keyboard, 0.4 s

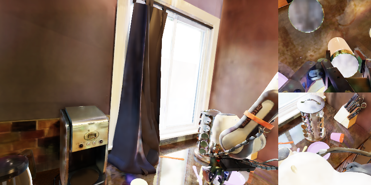R 389 464 579, -1 100 0, -99 -1 -15, 45. Camera 538, 1 10 100, 100 -8 0

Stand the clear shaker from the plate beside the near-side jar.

> z23
